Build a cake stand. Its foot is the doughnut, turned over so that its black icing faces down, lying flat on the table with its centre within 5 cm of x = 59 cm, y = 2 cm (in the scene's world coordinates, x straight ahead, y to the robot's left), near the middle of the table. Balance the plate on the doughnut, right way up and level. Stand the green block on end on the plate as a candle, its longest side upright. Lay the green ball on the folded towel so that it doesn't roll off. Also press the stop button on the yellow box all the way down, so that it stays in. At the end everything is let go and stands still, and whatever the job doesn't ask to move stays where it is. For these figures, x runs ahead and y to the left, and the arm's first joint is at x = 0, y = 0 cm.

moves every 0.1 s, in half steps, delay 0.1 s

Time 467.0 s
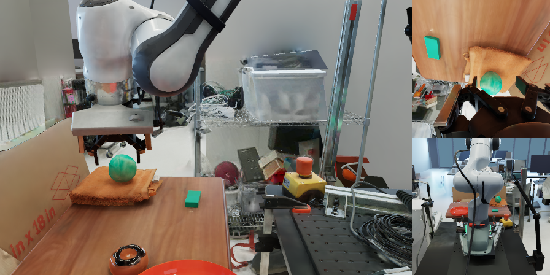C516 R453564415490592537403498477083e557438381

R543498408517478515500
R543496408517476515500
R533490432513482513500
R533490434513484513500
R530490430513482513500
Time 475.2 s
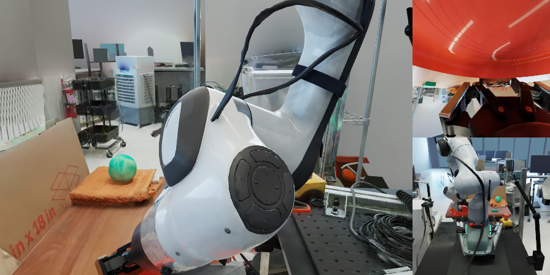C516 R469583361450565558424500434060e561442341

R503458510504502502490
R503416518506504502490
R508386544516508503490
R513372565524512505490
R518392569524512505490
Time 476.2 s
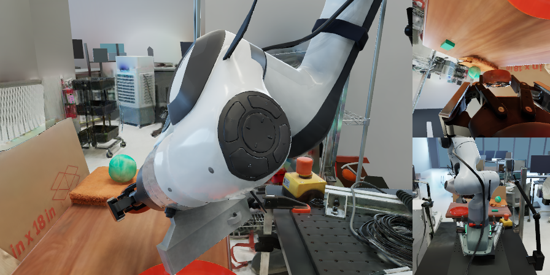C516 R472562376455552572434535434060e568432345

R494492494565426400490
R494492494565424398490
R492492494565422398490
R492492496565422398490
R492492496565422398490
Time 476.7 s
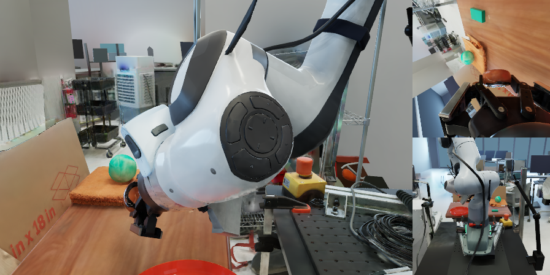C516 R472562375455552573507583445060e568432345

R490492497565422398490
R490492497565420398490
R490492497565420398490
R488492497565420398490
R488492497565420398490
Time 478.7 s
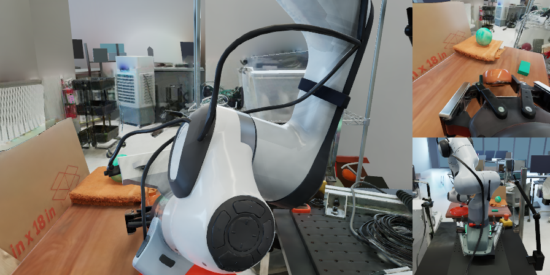C516 R476575388462539584590497542060e558445342

R472528497498496508490
R472526497498496508490
R472522495498496508490
R472518495498496508490
R472514495498496508490
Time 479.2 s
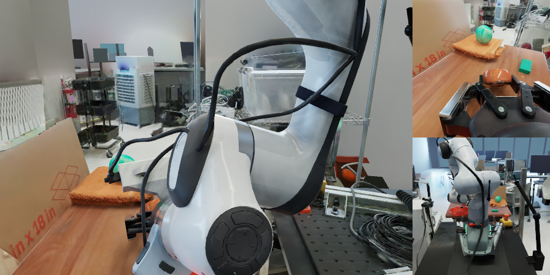C516 R476578389462538584591497542060e557447342

R472514495498496508490
R474512495498496508490
R476512497498496506490
R484510499
R490508501
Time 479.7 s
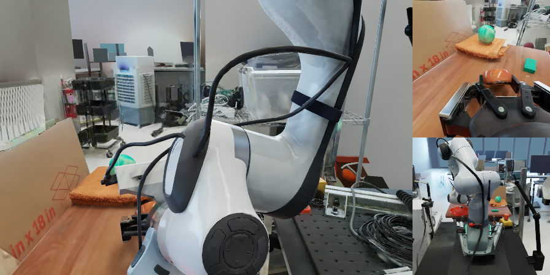C516 R474579388460537584590500543060e556449341

R496504498
hold
hold
R502502498
R502502498
R502502498
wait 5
R502502498498500498515
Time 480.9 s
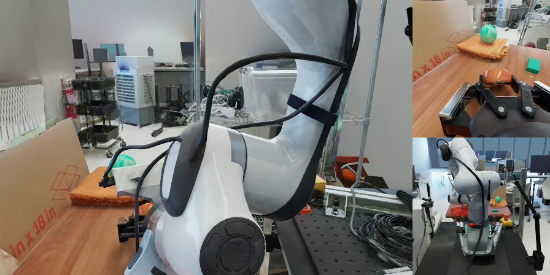C516 R473579388459537584590500544060e555450341

R504502498498500498515
R504502498500500498515
R504496502502500500509
R504492506
R502492506
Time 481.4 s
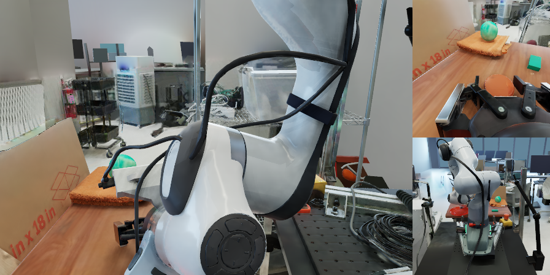C516 R473580387459539582590501544075e555450342

R502490506
R500490504
R500490504
R500490504
R500492502
R502456498496502502500
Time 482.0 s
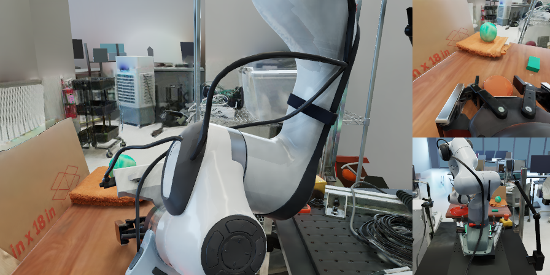C516 R473580388459538583590500544075e556448342

R504422494488504505500
R507398488476508509500
R515388485467512512500
R523398483455516512500
R531414480447520515500
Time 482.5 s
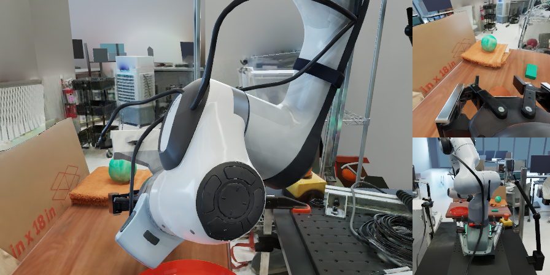C516 R471564386459543580591511540075e563437347

R535428480443522515500
R535438476443524515500
R535448472443526515500
R530456468443528513500
R528462466443530513500
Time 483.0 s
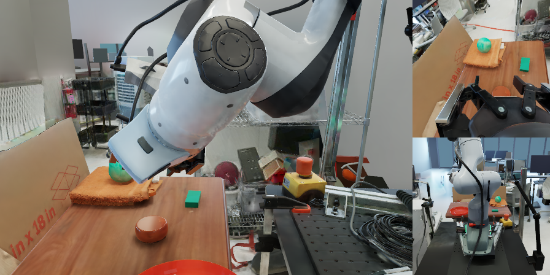C516 R475551384464562569593529522075e574422358

R524466467443530513500
R522472467445530513500
R520476467446530511500
R518482467446532509500
R516488465446532507500
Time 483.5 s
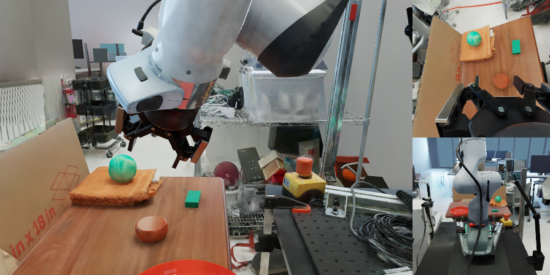C516 R479545380471579554592539493075e583416365

R512492467448532507500
R510494467450534507500
R508494468450534505500
R508494468450534503500
R506492468452536503500
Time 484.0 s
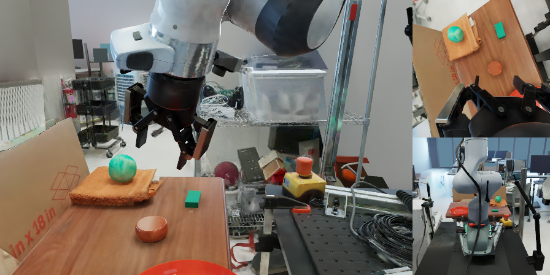C516 R483545375479591535586534462075e587413369

R504492470454536502500
R502492470454536500500
R501494472456538500500
R499500474456538498500
R499506476458538496500
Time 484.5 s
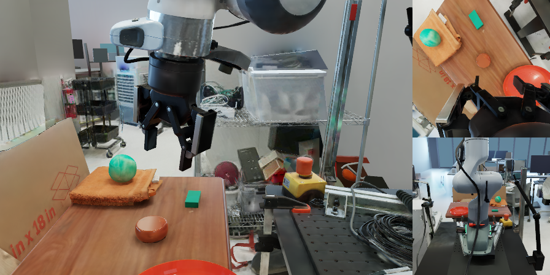C516 R486545370488598513574518435075e588413371

R501516476460540492500
R501524476461540490500
R499532476463540488500
R495540476463540486500
R491550476463540482500
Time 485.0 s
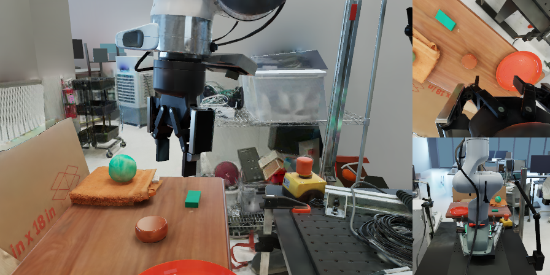C516 R490549366496600492555496417075e586414372

R487558477463540482500
R481562477467538482500
R477560481471534483500
R475554483475530485500
R471536487482520491500
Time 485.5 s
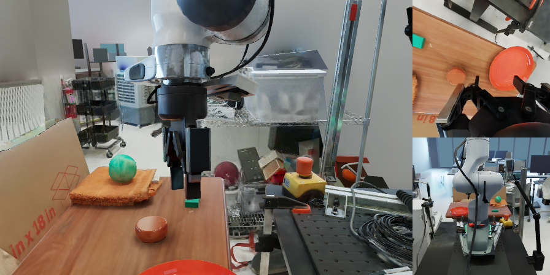C516 R493559363505597475534475409075e580417374

R469530488484518493500
R469524488484516495500
R471524489484516495500
R474524491486516495500
R474524493486514495500
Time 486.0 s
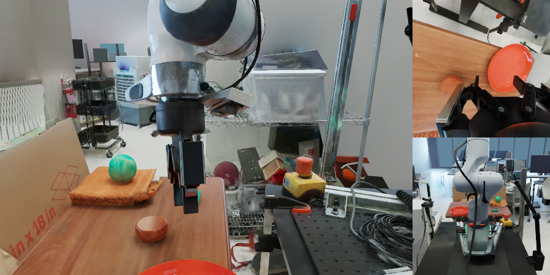C516 R494563361508594468525467409075e575420375

R472522493486514495500
R472524493486514497500
R472518495490512499500
R472514497492510500500
R472510497492506500500
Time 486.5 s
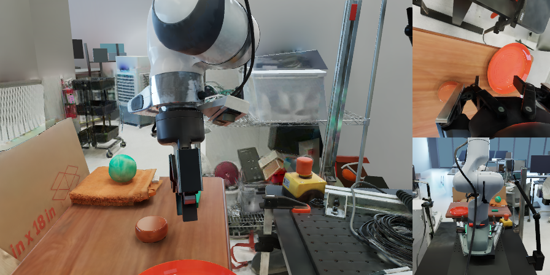C516 R494566360509593464519463409075e572422376

R470506498494506502500
R470504498494506502500
R472506497494506502500
R476506499494504502500
R484506501
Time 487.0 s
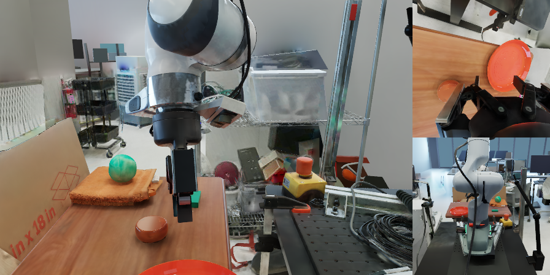C516 R491566360508592462517461410075e571423376

R492504500
hold
hold
R502498498
R504498500
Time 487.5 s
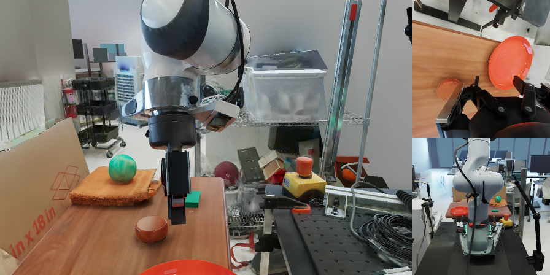C516 R490567360508592460517460410075e569424377

R504498502
R504498502
R504498502
R504498502
R504498502
R504498502
R504522498502500500460
R506542494502500500460
R506554492502500500460
R501562490502500500461
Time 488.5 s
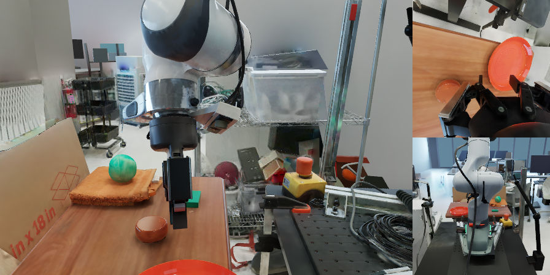C516 R491569359509591460517459411051e568425377

R497560490502502502471
R492552492504502504480
R488540495504502504491
R486534495
R486530495
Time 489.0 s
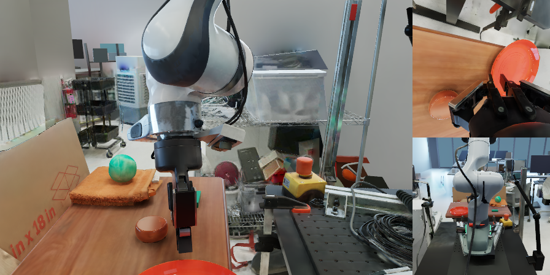C516 R493577357510591460517459410022e565428377

R484530495
R484528495
R484526495
R484526495
R484522497
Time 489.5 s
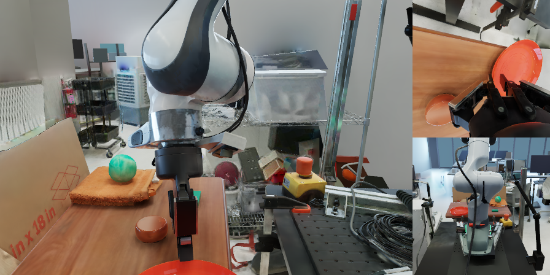C516 R494579356510591460517459410022e563430377

R482520499
R482516501
R482514501
R484514501
R484514501
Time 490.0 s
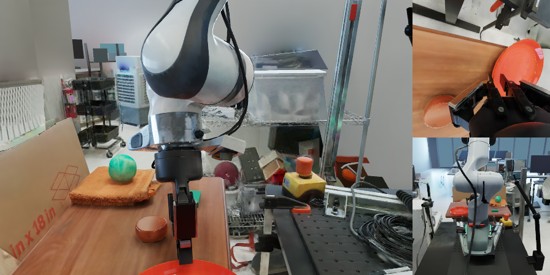C516 R493580356509591460517459410022e562430377

R488512499
R492510498
R494506498
hold
hold
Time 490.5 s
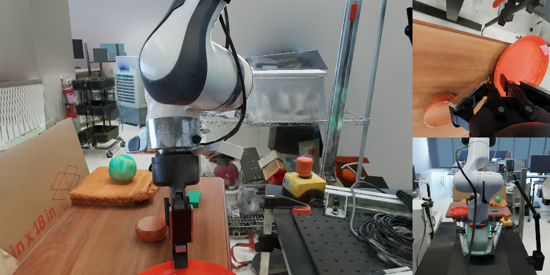C516 R491582356508592461517460410022e561432376

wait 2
R504498500
R504498500
R504498500
R504498502
R502498502
R502498502
R502498502500500500478
R502498502500500500478
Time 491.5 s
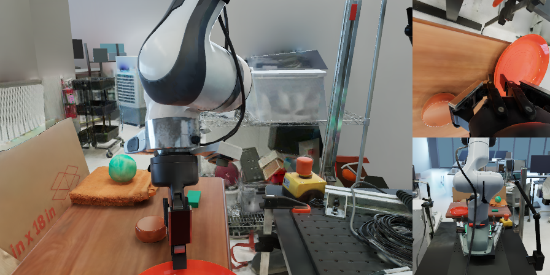C516 R491582356508592461517460410018e561432376

R502498502500500500481
R502498502500500500491
R502498502
R504498502
R504498502
R504498502
R502498502
R502498502
R502498500
R502476500
R502454500
R502436500
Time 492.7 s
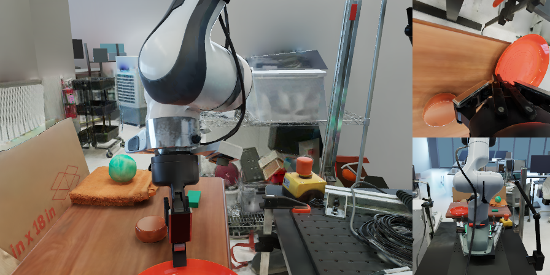C516 R491581357507592461517460410004e563430376

R504424498
R510432495
R512444495
R514466497502500494496
R514482499502498492496
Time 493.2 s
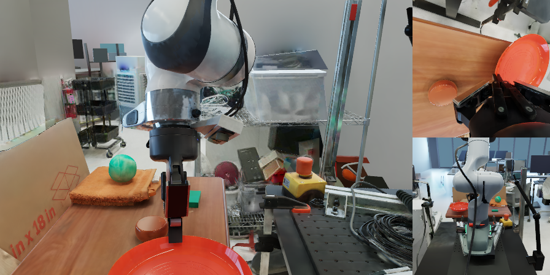C516 R490570356504592460518460410004e568425376

R512494499502498492496
R510498499502498492496
R508498500502500492496
R506498500502500492496
R504496500
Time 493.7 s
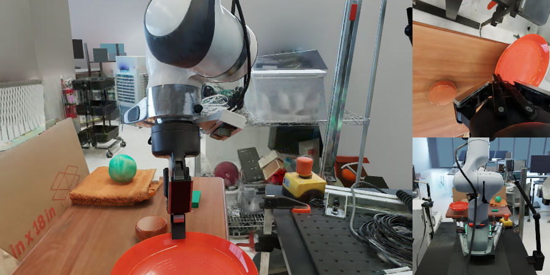C516 R492569356506592460517460410004e569424376

R498496500
R494496500
R494496500
R494498500
R498500500
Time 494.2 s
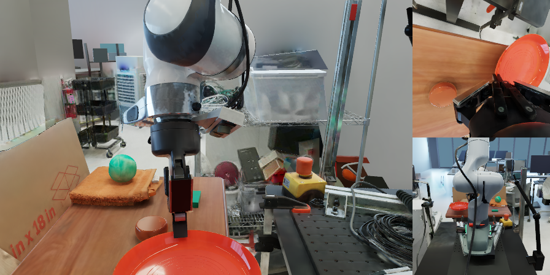C516 R491569356508592461517460410004e569424376

R498502498
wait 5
R491504528500504500496
R483504559500508500496
R474506583500512500496
R478506573498510500496
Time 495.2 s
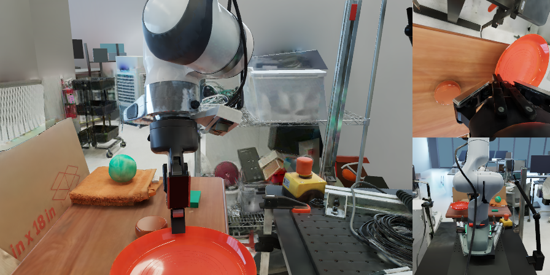C516 R490568362506592461514461409004e569425377

R476510575498510500496
R474512577498510500496
R470512584498510500496
R475512567498508500496
R476512571498508500496
